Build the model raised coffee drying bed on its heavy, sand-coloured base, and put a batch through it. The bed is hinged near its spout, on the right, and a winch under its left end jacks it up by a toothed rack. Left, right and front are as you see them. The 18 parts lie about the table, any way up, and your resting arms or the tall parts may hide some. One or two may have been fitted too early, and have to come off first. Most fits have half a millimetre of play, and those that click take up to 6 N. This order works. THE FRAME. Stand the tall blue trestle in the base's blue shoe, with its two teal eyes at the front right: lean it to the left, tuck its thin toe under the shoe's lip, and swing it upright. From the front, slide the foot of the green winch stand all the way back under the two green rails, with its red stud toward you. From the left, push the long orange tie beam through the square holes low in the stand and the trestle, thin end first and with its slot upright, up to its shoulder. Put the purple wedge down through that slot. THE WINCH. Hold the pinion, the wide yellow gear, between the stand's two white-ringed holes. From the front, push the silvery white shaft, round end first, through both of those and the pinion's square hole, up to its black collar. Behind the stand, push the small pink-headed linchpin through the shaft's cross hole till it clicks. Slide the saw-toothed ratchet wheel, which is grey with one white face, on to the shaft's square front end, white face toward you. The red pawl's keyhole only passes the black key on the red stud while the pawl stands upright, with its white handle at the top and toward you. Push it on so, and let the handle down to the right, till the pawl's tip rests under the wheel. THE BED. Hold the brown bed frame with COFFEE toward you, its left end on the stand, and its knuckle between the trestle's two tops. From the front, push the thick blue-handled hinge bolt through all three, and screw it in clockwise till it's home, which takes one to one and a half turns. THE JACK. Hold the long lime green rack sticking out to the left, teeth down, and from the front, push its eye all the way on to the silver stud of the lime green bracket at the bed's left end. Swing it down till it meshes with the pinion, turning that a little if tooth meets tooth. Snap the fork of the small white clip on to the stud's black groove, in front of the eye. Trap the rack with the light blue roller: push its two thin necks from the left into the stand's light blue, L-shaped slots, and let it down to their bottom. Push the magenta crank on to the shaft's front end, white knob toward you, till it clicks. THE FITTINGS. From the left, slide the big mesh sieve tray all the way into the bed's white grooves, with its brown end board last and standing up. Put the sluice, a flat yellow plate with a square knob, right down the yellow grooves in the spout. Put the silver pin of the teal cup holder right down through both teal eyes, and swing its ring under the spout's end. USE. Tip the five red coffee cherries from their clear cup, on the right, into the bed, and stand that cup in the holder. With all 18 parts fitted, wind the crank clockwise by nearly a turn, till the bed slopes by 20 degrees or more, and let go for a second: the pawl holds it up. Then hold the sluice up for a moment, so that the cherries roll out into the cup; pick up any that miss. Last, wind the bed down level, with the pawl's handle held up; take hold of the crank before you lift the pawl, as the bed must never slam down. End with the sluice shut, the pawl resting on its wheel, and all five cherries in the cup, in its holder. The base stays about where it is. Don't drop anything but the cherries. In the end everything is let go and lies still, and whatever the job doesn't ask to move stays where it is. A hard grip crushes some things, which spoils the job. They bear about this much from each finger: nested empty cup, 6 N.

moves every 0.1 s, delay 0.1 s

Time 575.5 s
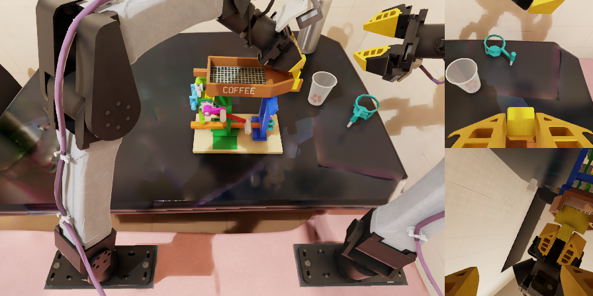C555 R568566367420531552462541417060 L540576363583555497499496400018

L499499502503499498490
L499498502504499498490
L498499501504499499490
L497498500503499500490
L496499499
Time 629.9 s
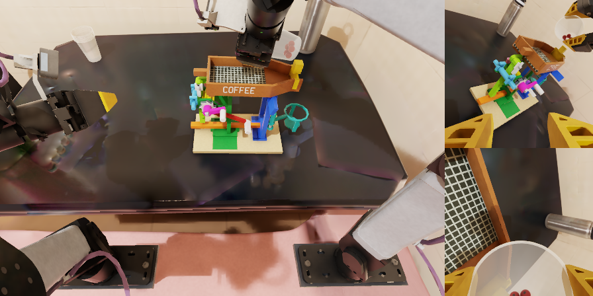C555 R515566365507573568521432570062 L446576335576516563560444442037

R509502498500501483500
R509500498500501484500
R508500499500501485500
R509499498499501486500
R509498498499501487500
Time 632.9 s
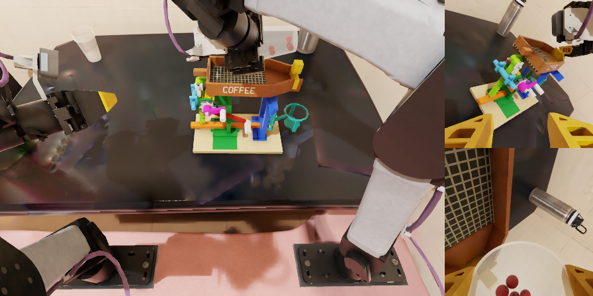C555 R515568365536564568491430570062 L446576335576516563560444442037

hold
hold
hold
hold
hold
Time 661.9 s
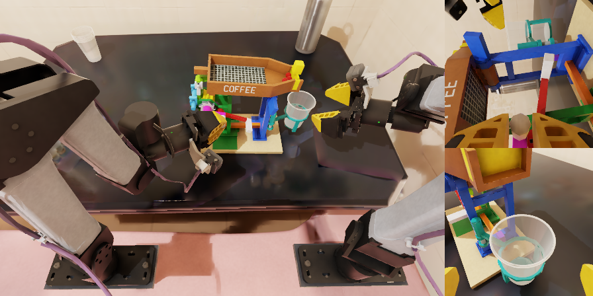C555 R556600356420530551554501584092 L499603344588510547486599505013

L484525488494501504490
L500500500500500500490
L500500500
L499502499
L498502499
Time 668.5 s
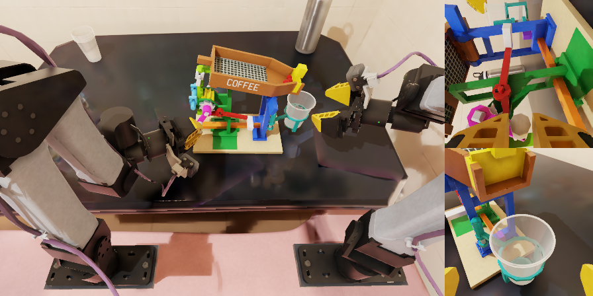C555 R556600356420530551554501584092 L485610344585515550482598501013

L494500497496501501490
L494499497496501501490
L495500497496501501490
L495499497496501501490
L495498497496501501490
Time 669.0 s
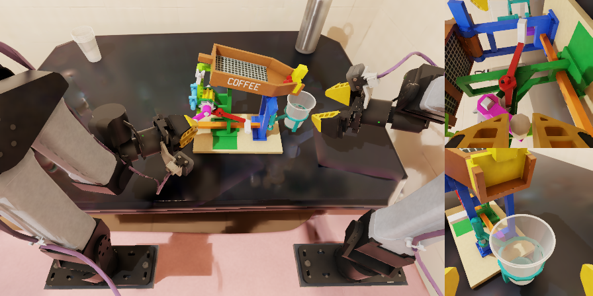C555 R556600356420530551554501584092 L482608344585515550482598501013

L496499498496501501490
L496499498495501500490
L496498498495501500490
L497499498495501500490
L497498498495500501490
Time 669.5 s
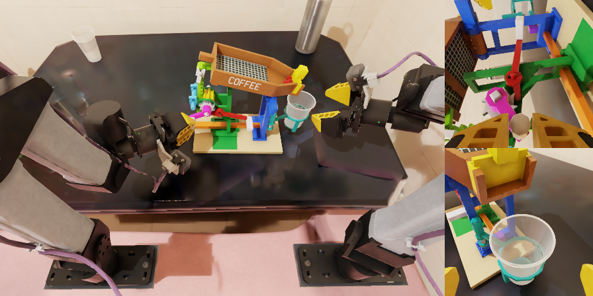C555 R556600356420530551554501584092 L481605344585515550482598501013

L497497499495500501490
L497498499496501501490
L498497499496501500490
L498496500496501500490
L498495499496500500490
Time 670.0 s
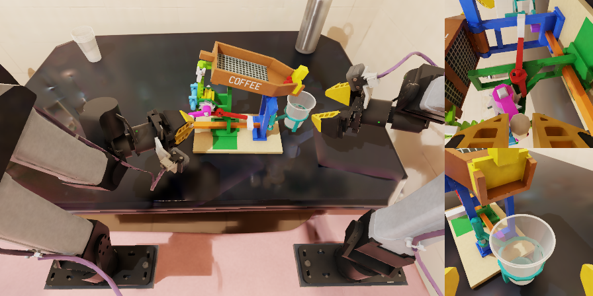C555 R556600356420530551554501584092 L480604344585517550481598499013

L498493500497500500490
L499492500
L499493500
L500491500
L501490501
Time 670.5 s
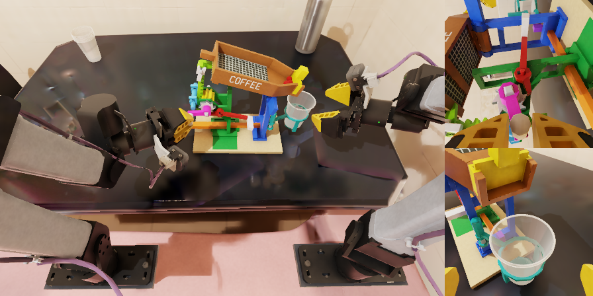C555 R556600356420530551554501584092 L480602344585517550481598498013

L502488501
L503487501
L504486501
L505485502500500500490
L506485502
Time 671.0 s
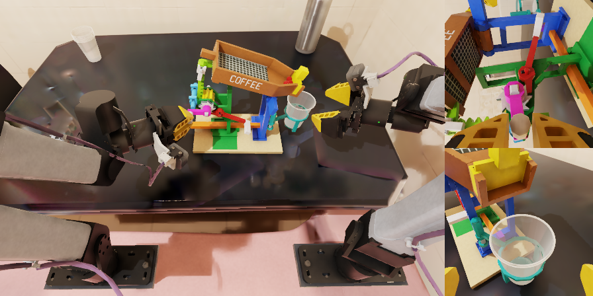C555 R556600356420530551554501584092 L480600344584519551481598496013

L507483502502501499490
L508482502503501499490
L509480501504502499490
L510478501504502498490
L509479502504502498490
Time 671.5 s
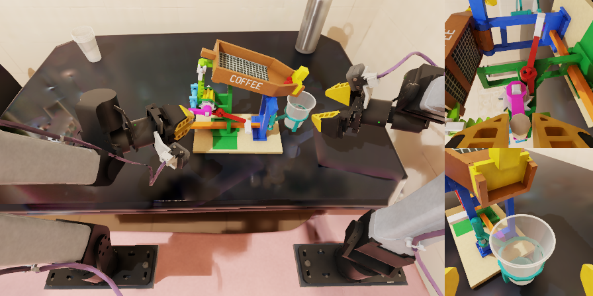C555 R556600356420530551554501584092 L481600344584519551480598496013

L508481502504503498490
L508481502504503498490
L508481502504503498490
L508481502504503498490
L508481502504503498490
L506484501504502499490
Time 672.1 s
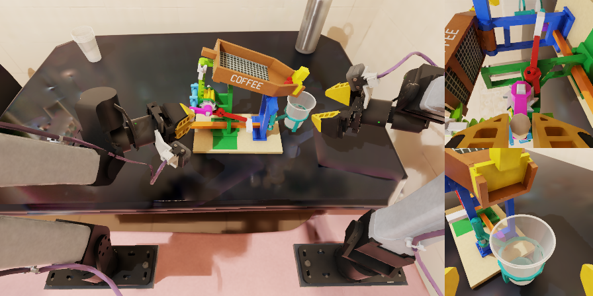C555 R556600356420530551554501584092 L482597345584518551481598497013

L505491500
L501497500
hold
hold
L500500500499500500490
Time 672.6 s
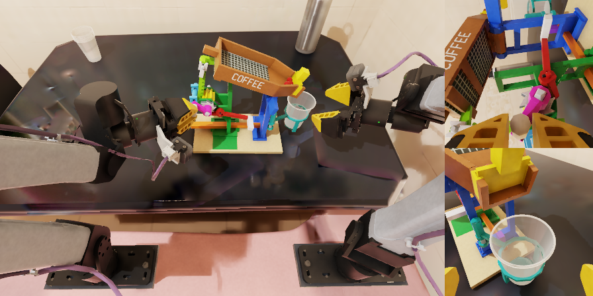C555 R556600356420530551554501584092 L483595344585517550481598499013

L501500500
L503498500
L506495499500501500490
L505496499
L503498499
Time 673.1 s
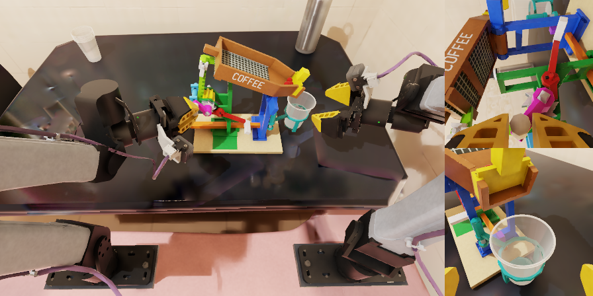C555 R556600356420530551554501584092 L484594344585517549481598499013

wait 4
L500500499501501500490
L499500499502502500490
L496502499
L493504499
L492508499501501500490
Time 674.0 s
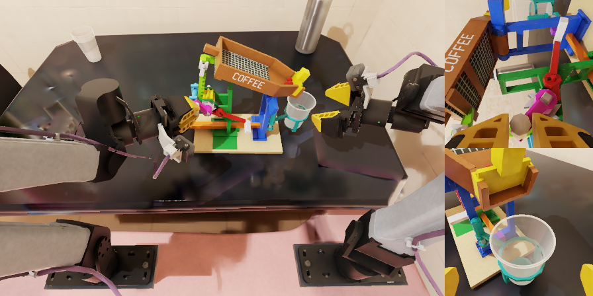C555 R556600356420530551554501584092 L484594344585517550481598499013

L491512499
L493511499
L494510498
L495509497
L495509497
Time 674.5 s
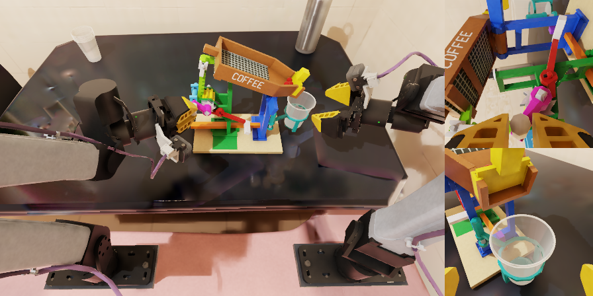C555 R556600356420530551554501584092 L483594345586516549482598498013

L495509498
L496509498
L497507498
L498504498
L499503499
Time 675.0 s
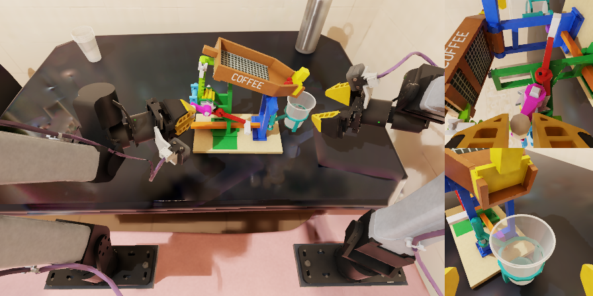C555 R556600356420530551554501584092 L482596344585516550481598500013

L500502499
hold
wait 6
L499501499
L498501499500500501490
L498501499500500501524
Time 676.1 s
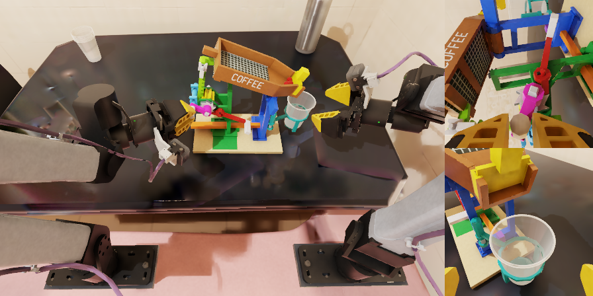C555 R556600356420530551554501584092 L482596344585516549481598501013

L498501499500500501524
L499501499499500501519
hold
hold
hold
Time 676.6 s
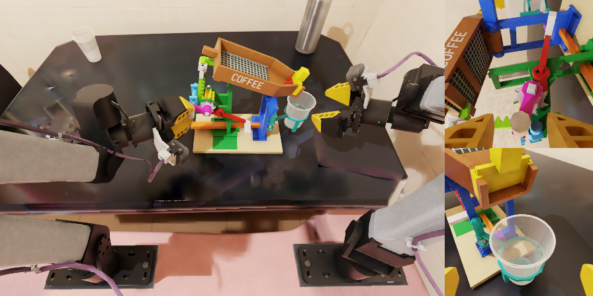C555 R556600356420530551554501584092 L481597344585516550480598501036

L499501496498501500500
L498502493498503500500
L493502489497503500500
L489503487497503500500
L486499489499501500500
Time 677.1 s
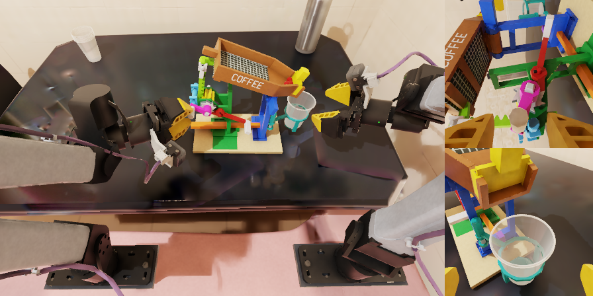C555 R556600356420530551554501584092 L479596343586517549480598501036

L486498492500499500500
L491499495
L497502496
L500504496
L501504497
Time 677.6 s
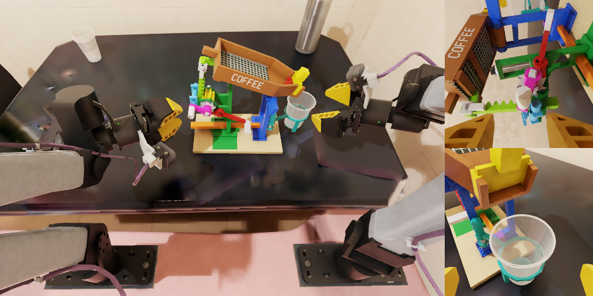C555 R556600356420530551554501584092 L475595341585516550480598502036

L501504498
L500503498
L500503498
L500502499
hold
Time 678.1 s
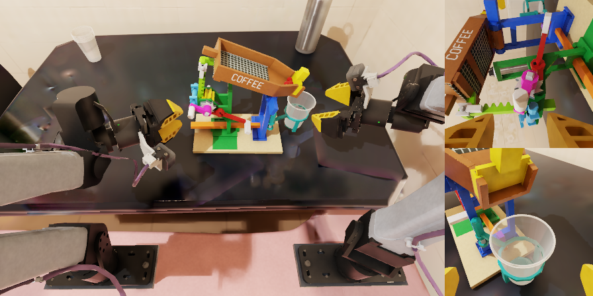C555 R556600356420530551554501584092 L475596341585517549480598501036

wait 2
R499500497499500500500
R498501493498499501500
R502498491497499501500
R506495489496500501500
R507492489491502500495
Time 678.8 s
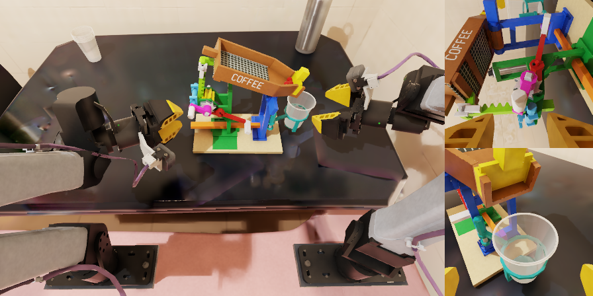C555 R557600355420531551554502584092 L475596341585517549480598500036

R505493488485503499495
R497488486477505496495
R492481485472507492495
R484467483470511489495
R478459481470515486495
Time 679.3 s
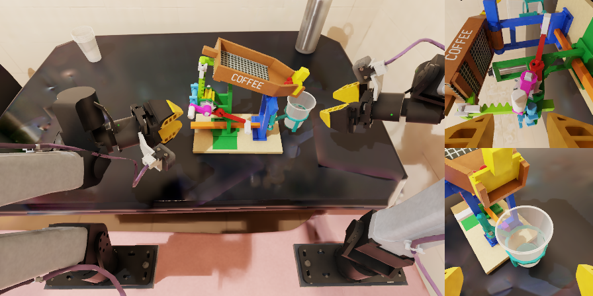C555 R558594353426547548560515579083 L475596341585517549480598500036

R478457479473524487495
R483459478476531488495
R490464479484537492495
R495465483492540496495
R504470492499544503495
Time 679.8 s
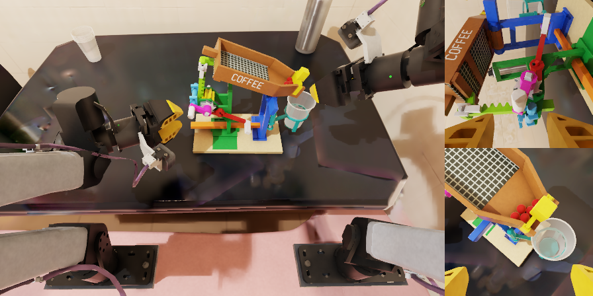C555 R547575345448566554581517557075 L475596341585517549480598500036

R511472502506548508495
R514484510510547514495
R513491513514544518495
R512494518516538519495
R510489523518533519495
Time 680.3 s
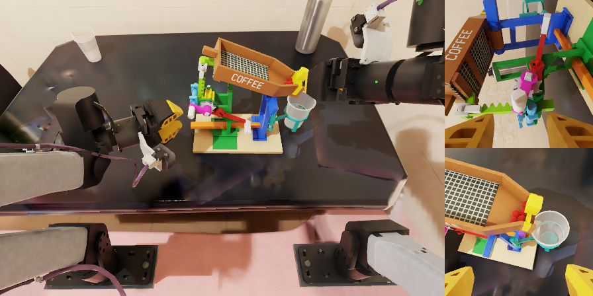C555 R546574342469559575595527517066 L475596341585517549480598500036

R506487529519525516495
R502488531518518513495
R501493533515513509495
R500498535512509506495
R500501531508507503495
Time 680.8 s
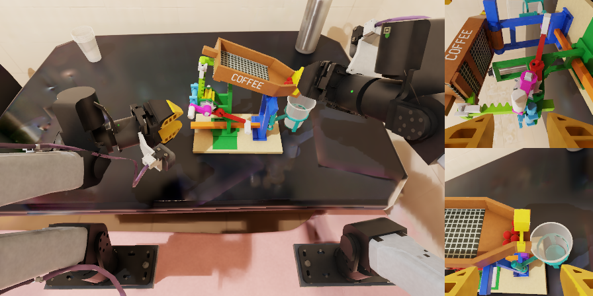C555 R545577350477549584592539503058 L475596341585517549480598500036

R500504524506505501495
R501498516506504500495
R502489510509504501495
R502487508509503501495
R502488507508503500495
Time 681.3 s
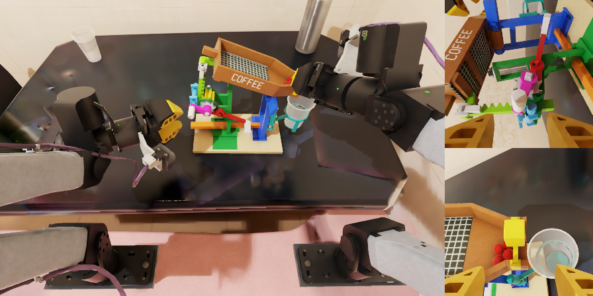C555 R544582355478551583592539500049 L475596341585517549480598500036

R502490506507503500495
R503490506507503500495
R502491505506503500500
R502492504505502500500
R501493502504501500500
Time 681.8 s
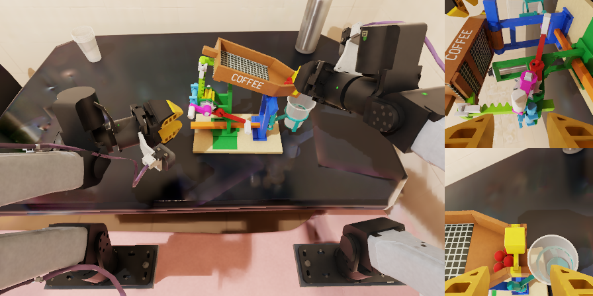C555 R545581356480548586592539500043 L475596341585517549480598500036

R501495501
R500497499
R500498499
hold
hold
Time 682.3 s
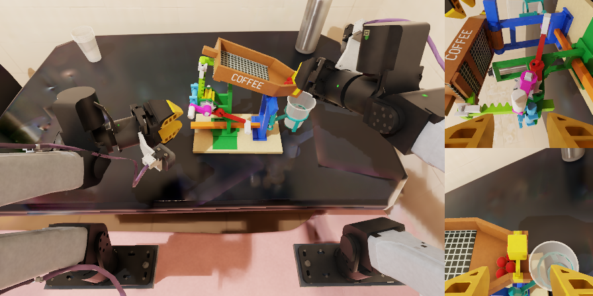C555 R545579356481545587592539500043 L475596341585517549480598500036

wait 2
R499497504502500501500
R498494509504501501500
R496500518504500501500
R493508525
R494518525498500500500
R495520520496500499500
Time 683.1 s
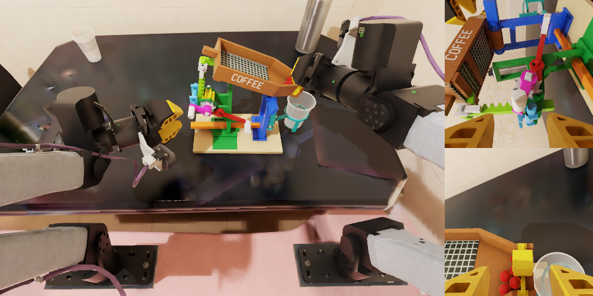C555 R544581362480544588592539501043 L475596341585517549480598500036

R498511512
R499504507
R499499505
R499499504
R500500504
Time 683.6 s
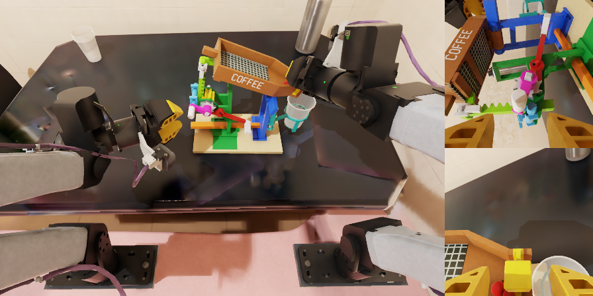C555 R543584364480545587592539500043 L475596341585517549480598500036

R500501504
R500501503
R500499502
R500497502
R500497502
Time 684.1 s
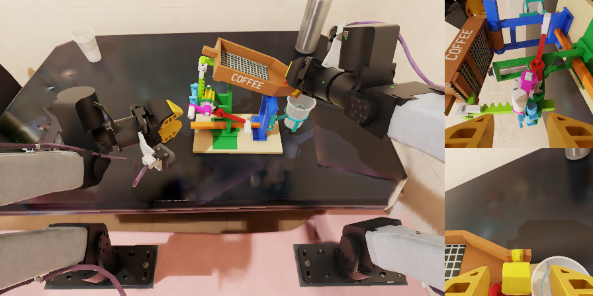C555 R543585364481546586592539500043 L475596341585517549480598500036

R500497501
R500496501
R500496501
R500496501
R500496501
R500497501
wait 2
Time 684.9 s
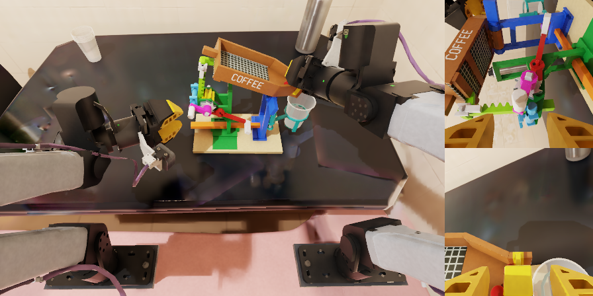C555 R543584365481546587592539500043 L475596341585517549480598500036

hold
R500500500500500500495
R500500500500500500495
R500500500500500500492
R500500500500500500492
R500500500500500500492
